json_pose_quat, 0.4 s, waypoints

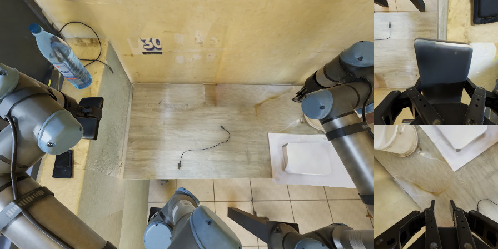R 631 -235 329, 12 -7 -99, -83 54 -14, 31. L 391 593 425, 18 2 -98, -13 99 0, 80. Camera 203 238 991, 34 1 -94, 11 -99 3
{"right": {"position": [0.631, -0.235, 0.329], "rotation": [0.036, -0.476, 0.876, -0.061], "gripper": 0.031}, "left": {"position": [0.391, 0.593, 0.425], "rotation": [0.089, -0.063, 0.994, 0.003], "gripper": 0.080}}

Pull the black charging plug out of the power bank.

{"right": {"position": [0.631, -0.234, 0.328], "gripper": 0.032}, "left": {"position": [0.398, 0.649, 0.396], "gripper": 0.040}}
